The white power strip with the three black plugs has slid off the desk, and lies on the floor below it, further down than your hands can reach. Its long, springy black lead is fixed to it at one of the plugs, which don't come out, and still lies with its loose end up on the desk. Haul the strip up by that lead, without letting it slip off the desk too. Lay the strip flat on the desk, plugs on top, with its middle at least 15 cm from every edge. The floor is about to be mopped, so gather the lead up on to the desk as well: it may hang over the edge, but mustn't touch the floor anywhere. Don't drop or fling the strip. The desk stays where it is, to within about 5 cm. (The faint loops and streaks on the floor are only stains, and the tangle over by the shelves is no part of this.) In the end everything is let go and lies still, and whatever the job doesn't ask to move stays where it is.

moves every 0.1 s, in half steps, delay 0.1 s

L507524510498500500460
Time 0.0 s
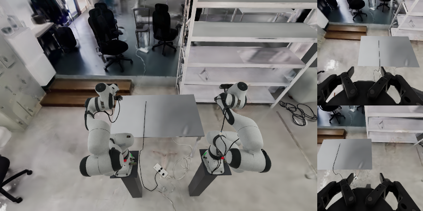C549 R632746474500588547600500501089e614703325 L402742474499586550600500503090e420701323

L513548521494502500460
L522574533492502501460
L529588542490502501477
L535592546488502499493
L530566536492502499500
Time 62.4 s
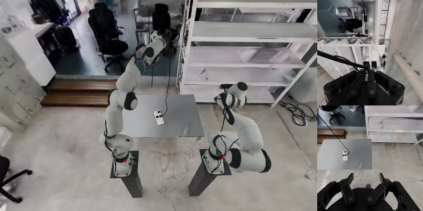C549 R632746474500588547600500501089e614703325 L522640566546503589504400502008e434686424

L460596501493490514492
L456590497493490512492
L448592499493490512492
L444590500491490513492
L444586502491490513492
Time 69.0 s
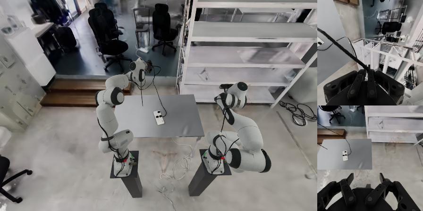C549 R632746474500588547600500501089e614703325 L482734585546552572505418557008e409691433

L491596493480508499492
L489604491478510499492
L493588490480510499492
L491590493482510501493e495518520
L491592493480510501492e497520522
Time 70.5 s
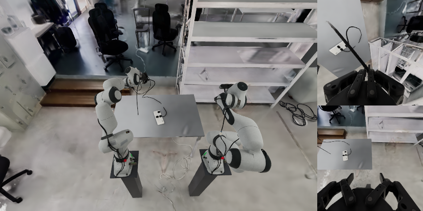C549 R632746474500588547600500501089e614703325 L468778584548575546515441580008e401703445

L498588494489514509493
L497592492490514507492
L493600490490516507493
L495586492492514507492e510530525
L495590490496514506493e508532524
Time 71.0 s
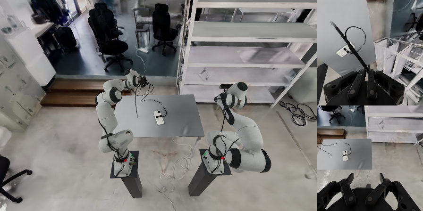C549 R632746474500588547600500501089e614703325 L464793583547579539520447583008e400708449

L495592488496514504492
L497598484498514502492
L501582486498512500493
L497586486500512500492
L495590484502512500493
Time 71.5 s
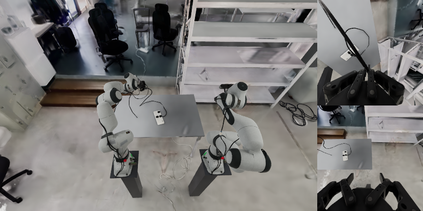C549 R632746474500588547600500501089e614703325 L460808581546581536525450583008e398714452

L489598483502512500493
L493584482502510500493
L493588478500510500492
L492592474500512500493
L488598471500514500493
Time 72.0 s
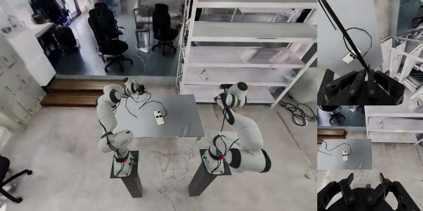C549 R632746474500588547600500501089e614703325 L456822580548581534527450582008e395721455

L492584474502512502493
L490588475502512502493e491536513
L492592472502512502493
L490598469502512502493
L496582472502510500492
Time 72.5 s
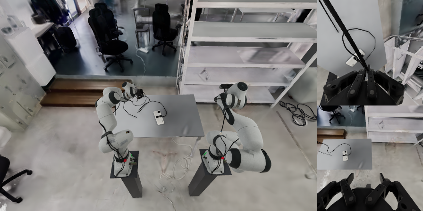C549 R632746474500588547600500501089e614703325 L451836577548582532531450581008e392728457

L496584470500510500493
L494588468500512500493
L490596467500512500493
L492582472502512500493
L492586472502512500493
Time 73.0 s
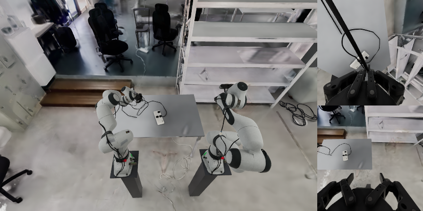C549 R632746474500588547600500501089e614703325 L447851573549582529534451581008e390735458

L492590470502512502493
L490598469502512502493
L494584472502512502493
L494586470502512502493
L492590468502512502493
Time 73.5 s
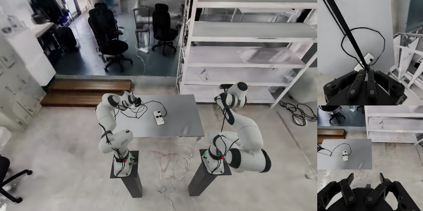C549 R632746474500588547600500501089e614703325 L443864569550582527536452580008e387744459

L490598463502514502493
L494584468502512502493
L492586466502512500493
L492590464502512500493
L489598459502512502492e500558500
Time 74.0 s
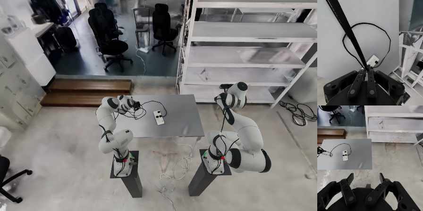C549 R632746474500588547600500501089e614703325 L439878564550583525539452578008e385752459

L494584462502510502493e502548502
L496586462502510500493
L497586460502508500493
L493594458502508500493
L496582462500508500493
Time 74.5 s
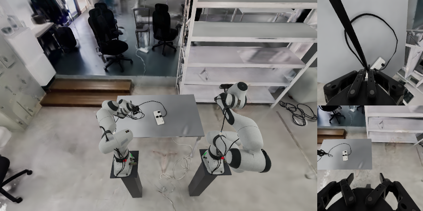C549 R632746474500588547600500501089e614703325 L434892559550583524542453577008e383761458

L495584460500508498492
L495586458502508498492
L493592454502508500493e508556493
L495582456502508500493e512546497
L499574460
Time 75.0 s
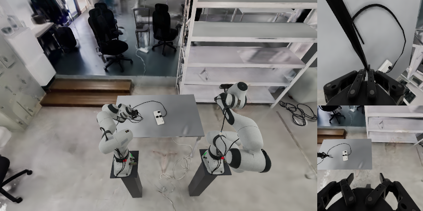C549 R632746474500588547600500501089e614703325 L430906553550583522544453576008e383770457

L504564466
L506556470
L506550472
L508546473
L508540473
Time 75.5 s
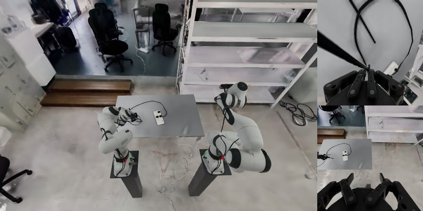C549 R632746474500588547600500501089e614703325 L428914549550584522545453576008e383776456

L508536475e518514505
L508532475e518510507
L510532475
L513532477
L515530479
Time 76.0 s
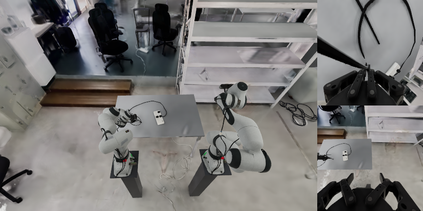C549 R632746474500588547600500501089e614703325 L426917548551583523544452576008e383778455

L517526481
L517522483
L519520485
L519518485
L519518485
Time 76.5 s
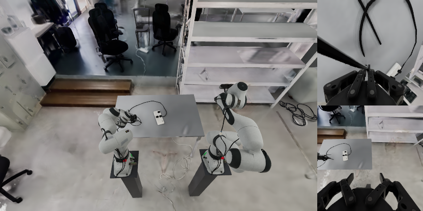C549 R632746474500588547600500501089e614703325 L426919547551583523544452576008e384779455

L517516485
L513510489
L508506495
hold
hold
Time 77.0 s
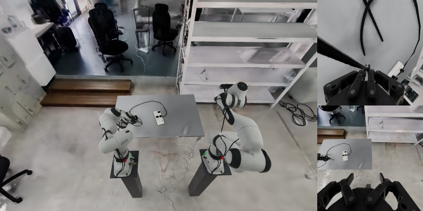C549 R632746474500588547600500501089e614703325 L429921545551583522546452575008e386779456

L496498500
L496498500
L496498500
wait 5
L500498498498500498540
L500498498498500498540
